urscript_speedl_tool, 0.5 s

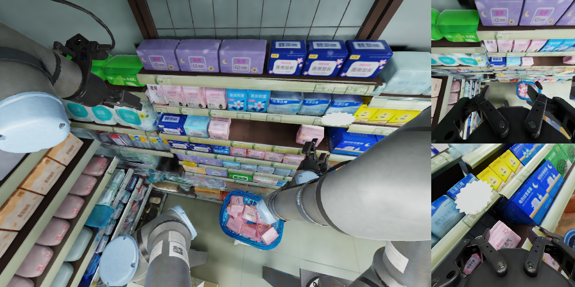R 405 695 414, 60 0 80, 55 73 -41, 87. L -295 337 370, 10 88 46, 98 0 -21, 88. Camera 764, -8 83 55, 100 10 0

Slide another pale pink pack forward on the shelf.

speedl(in_tool([0.000, 0.000, -0.010, 0.00, 0.00, 0.00]), a=5) # right
rq_move(1) # right
speedl(in_tool([0.000, 0.000, 0.000, 0.00, 0.00, 0.00]), a=5) # left
rq_move(0) # left
